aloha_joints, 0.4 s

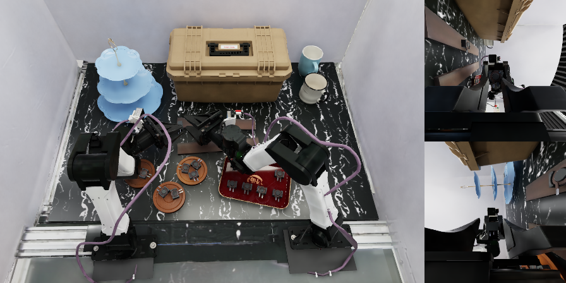R joints 46 122 54 65 7 92, 378 97 123, 78 63 -5, -5 -2 -100, 58. L joints -1 111 29 79 52 -90, 354 139 123, 59 -80 -2, 4 1 100, 30. Camera -164 50 946, 49 -3 -87, -5 -100 0
[-0.015, 1.939, 0.507, 1.376, 0.915, -1.567, 0.33, 0.805, 2.132, 0.939, 1.135, 0.114, 1.601, 0.64]

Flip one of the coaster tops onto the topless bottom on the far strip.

[-0.015, 1.939, 0.507, 1.376, 0.915, -1.567, 0.21, 0.826, 2.145, 0.952, 1.163, 0.099, 1.591, 0.65]
